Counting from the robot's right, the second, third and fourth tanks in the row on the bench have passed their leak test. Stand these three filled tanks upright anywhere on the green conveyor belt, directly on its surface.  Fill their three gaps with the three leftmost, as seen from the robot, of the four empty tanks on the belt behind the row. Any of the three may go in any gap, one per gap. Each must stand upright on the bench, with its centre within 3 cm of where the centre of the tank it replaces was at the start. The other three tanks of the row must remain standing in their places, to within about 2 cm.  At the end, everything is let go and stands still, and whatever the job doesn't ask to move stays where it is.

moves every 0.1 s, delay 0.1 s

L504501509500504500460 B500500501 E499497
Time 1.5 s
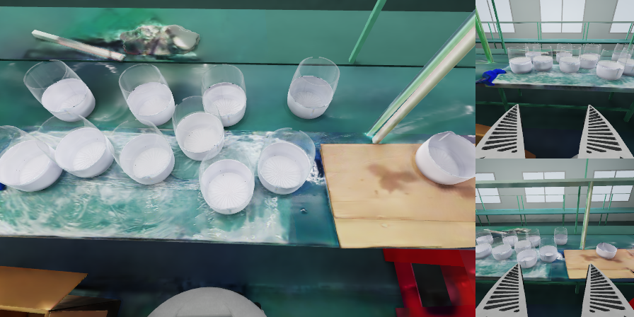C563 R552587188500536593600501500119e553612060 L401652196494543590600502506119e410582039 E500530

L509502517500509500460
L516502527500513499473e464542514
L519501533500516499500e456551522
L515498524501512500500
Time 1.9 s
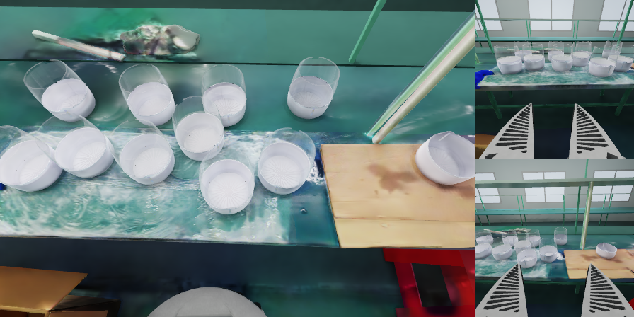C563 R552587188500536593600501500119e553612060 L404654202506544590600502493073e402592042 E500530

L515498524501512500500
L518502527499515500500
L522499530499517501500
L523496529499518501500
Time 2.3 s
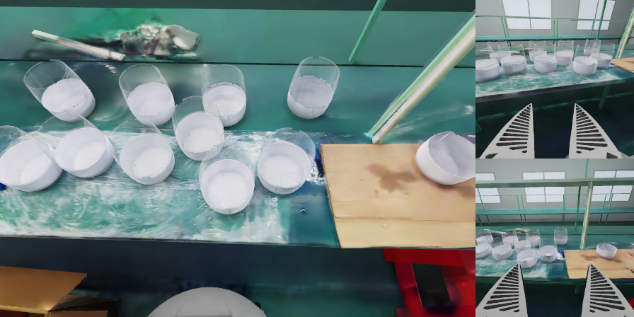C563 R552587188500536593600501500119e553612060 L410655212523545586596501474073e388608053 E500530

L524495525498518501500
L524493523497517502500
L524491520497517503500
L524489517497517504500
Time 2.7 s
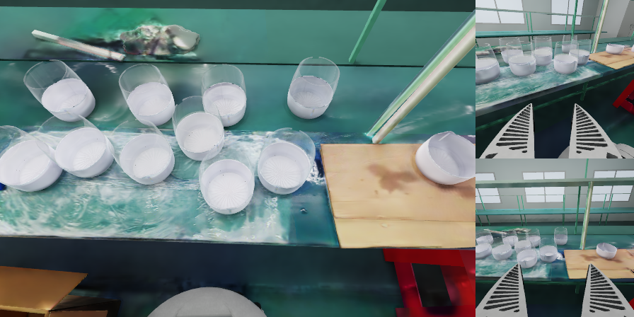C563 R552587188500536593600501500119e553612060 L420654221543549576587500451073e371619072 E500530

L524488513497517505500
L524487510496517505500
L525485507496516506500
L524483506496516507500
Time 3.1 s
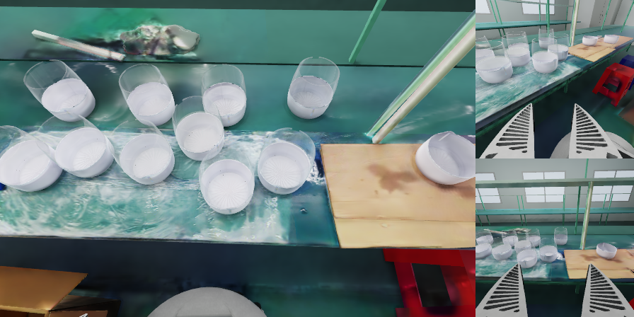C563 R552587188500536593600501500119e553612060 L430650224556557560573500431073e356619096 E500530

L525481502496516507500e473472564
L523479501497515508500e477465563
L522478499498514510500
L522475498498513510500
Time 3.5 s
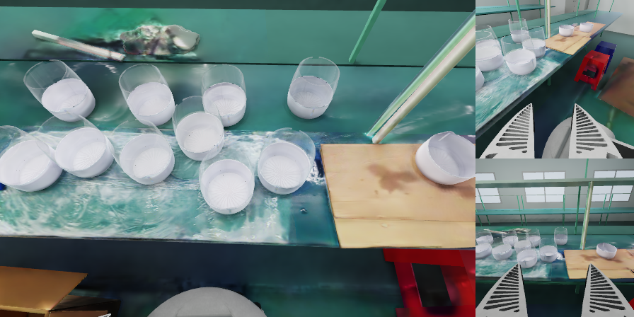C563 R552587188500536593600501500119e553612060 L443645222563566541555499416073e346609121 E500530

L522472497498513510500
L523469498499513510500e497444563
L511475504501507506500e497457535
L494481516505500503500
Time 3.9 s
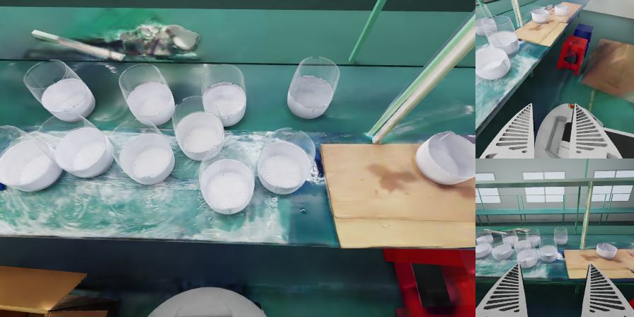C563 R552587188500536593600501500119e553612060 L454638217561575524538499407073e344595145 E500530

L498496504
hold
B505501500
B510502500
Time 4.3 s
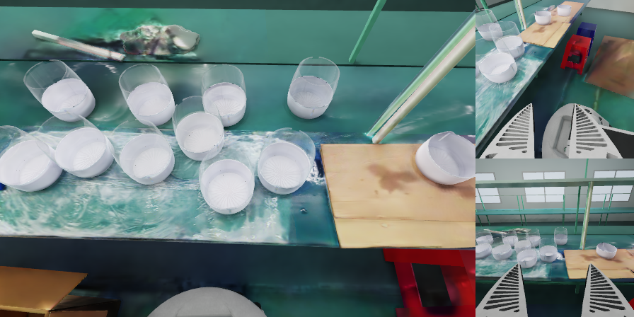C563 R552587188500536593600501500119e553612061 L453635220560576526538502407073e343591147 E500530

B514503500
B518504501
B520504501
B521505500
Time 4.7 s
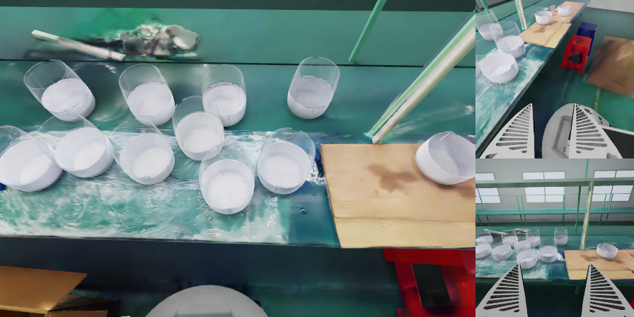C563 R551587191500536593600501500119e553612063 L453635222560576526538502407073e343591150 E500530

B521505500
B521505501
B521505501
B521505500
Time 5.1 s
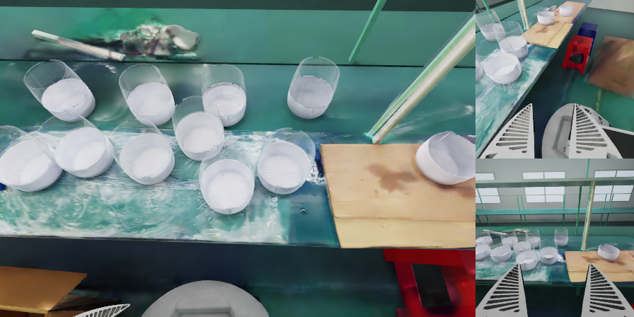C563 R550587196500536593600501500119e552612068 L452635227560576526538502407073e342591154 E500530

B521506500
B521506500
B521506501
B521505501
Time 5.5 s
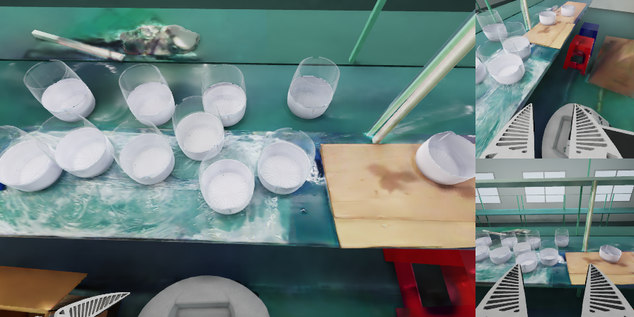C563 R549587200500536593600501500119e551612073 L450635232560576526538502407073e341591159 E500530

B521505500
B521505500
B521505500
B521506501
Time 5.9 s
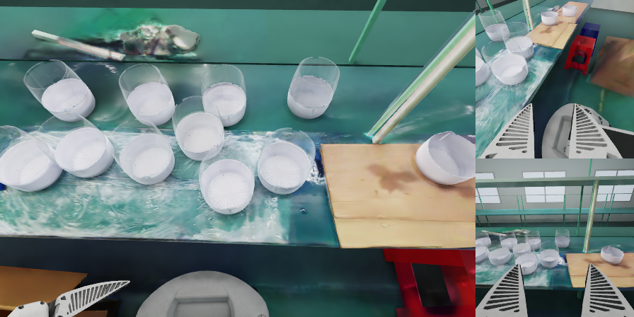C563 R548587205500536593600501500119e550612078 L449635237560576526538502407073e340591164 E500530

B522506501
B522506500
B522505500
B521505501
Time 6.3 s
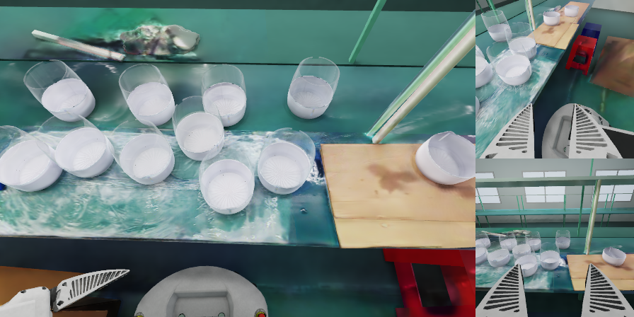C563 R547587210500536593600501500119e549612083 L448635242560576526538502407073e339591169 E500530

B521505500
B521505500
B521506501
B521506501
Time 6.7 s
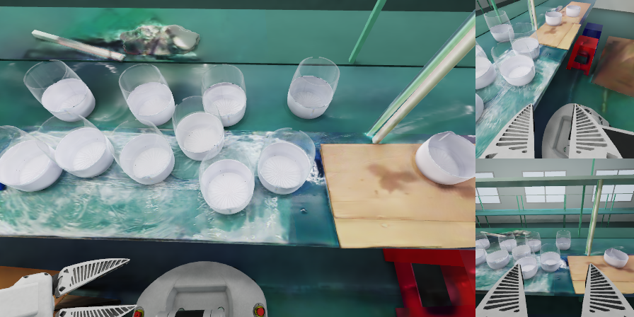C563 R546587215500536593600501500119e548612088 L447635247560576526538502407073e338591174 E500530

B521506500
B521505500
B521505501
B521505501
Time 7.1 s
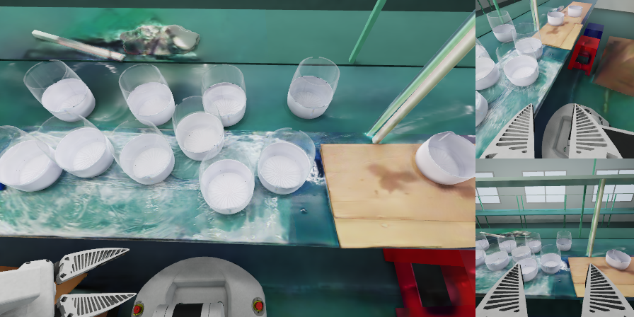C563 R545587220500536593600501500119e547612092 L446635251560576526538502407073e337591179 E500530

B521505500
B521506500
B521506500
B521506500
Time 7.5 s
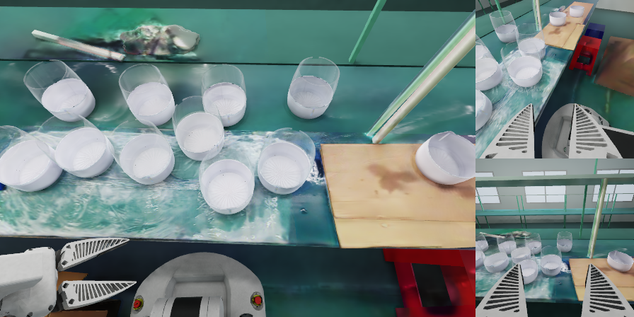C563 R544587225500536593600501500119e546612097 L445635256560576526538502407073e336591183 E500530

B521505501
B521505501
B521505500
B521505500
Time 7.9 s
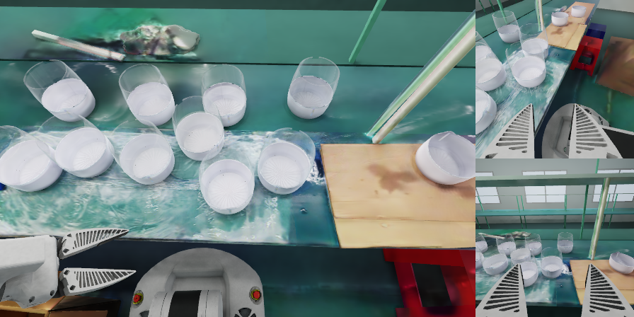C563 R543587230499536593600501500119e545612102 L444635261560576526538502407073e335591188 E500530

B521506501
B522506500
B522506500
B522505501
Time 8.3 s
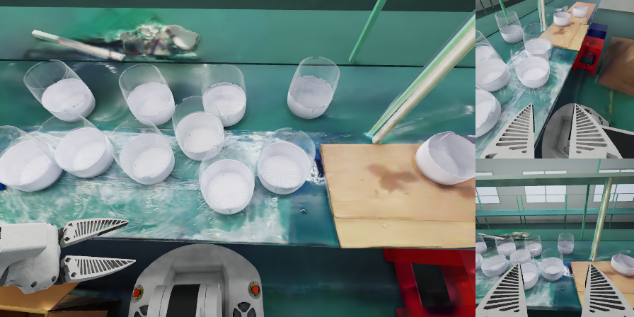C563 R542587235499536593600501500119e544612107 L443635266560576526538502407073e333591193 E500530

B521505501
B521505500
B521505500
B521506501
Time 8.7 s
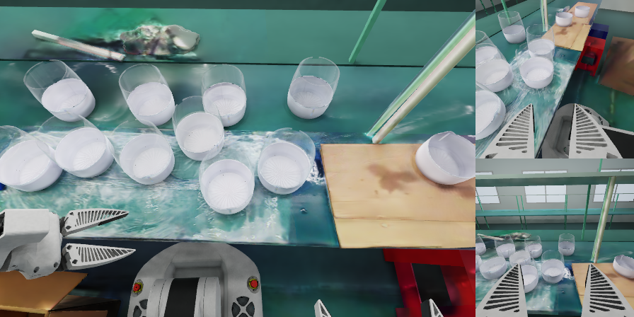C563 R541587240499536593600501500119e542612112 L442635271560576526538502407073e332591198 E500530

B521506501
B521506500
B521505500
B521505501
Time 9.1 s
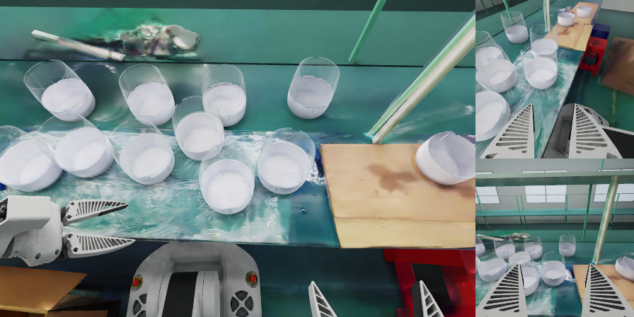C563 R539587245499536593600501500119e541612117 L441635276560576526538502407073e331591203 E500530

B521505501
B521505500
B521505500
B521506500
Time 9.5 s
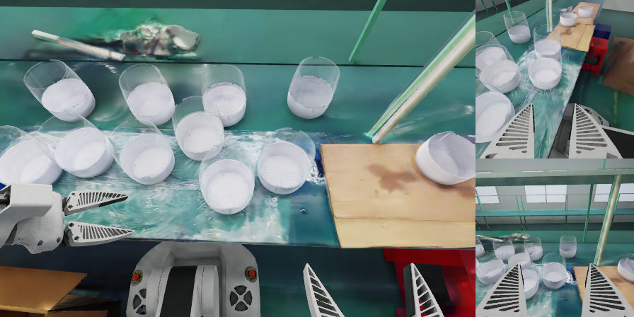C563 R539587249499536593600501500119e540612122 L440635281560576526538502408073e330591208 E500530

B521506500
B521506501
B521505501
B522505500
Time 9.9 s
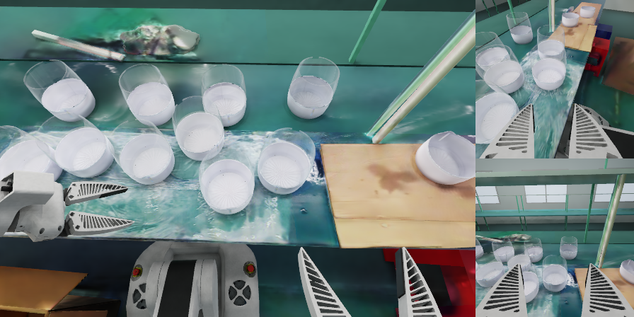C563 R537587254499536593600501500119e539612127 L438635285560576526538502408073e329591212 E500530

B522505500
B522505501
B521506501
B521506500
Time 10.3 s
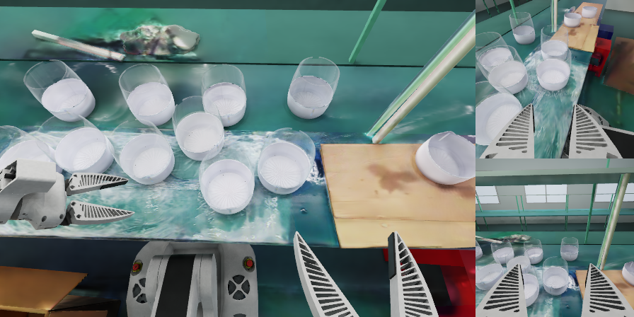C563 R536587259499536593600501500119e538612132 L437635290560576526538502408073e328591217 E500530

B521506500
B521505501
B521505501
B521505500
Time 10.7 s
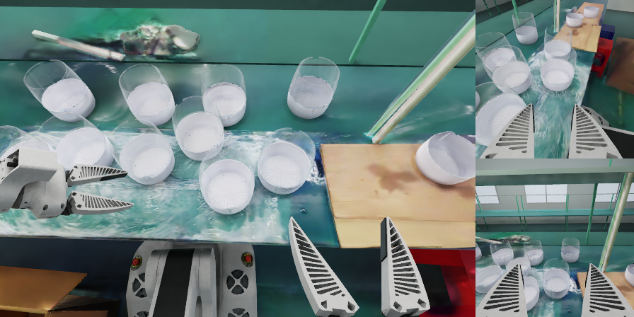C563 R535587264499536593600501501119e537612137 L436635295560576526538502408073e327591222 E500530

B521505500
B521506500
B521506500
B521506501
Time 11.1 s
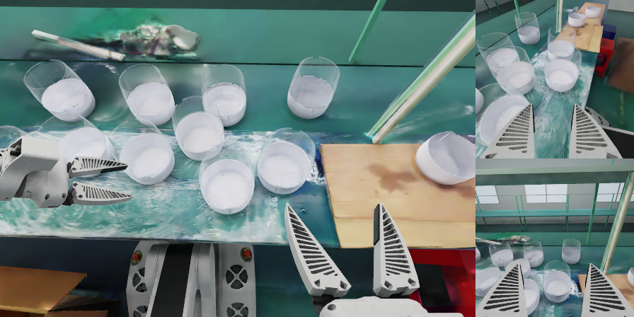C563 R534587269499536593600501501119e536612141 L435635300560576526538502408073e326591227 E500530

B521505501
B521505500
B521505500
B521505501
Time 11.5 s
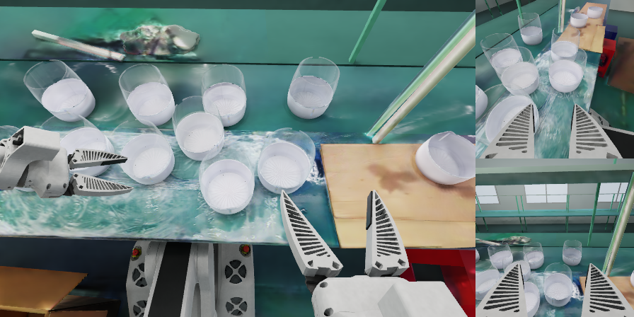C563 R533587274499536593600501501119e535612146 L434635305560576526538502408073e325591232 E500530

B521506501
B521506500
B521506500
B521505500
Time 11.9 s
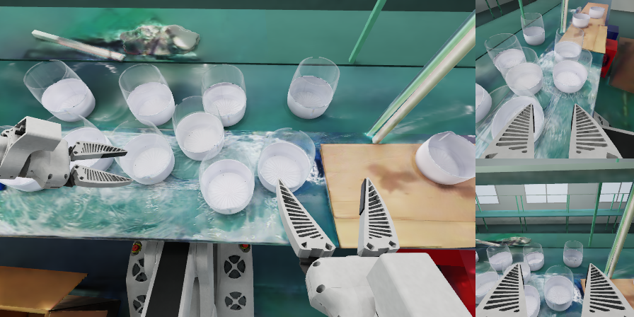C563 R532587279499536593600501501119e534612151 L433635310560576526538502408073e324591236 E500530

B522505500
B521505501
B521505501
B521505500
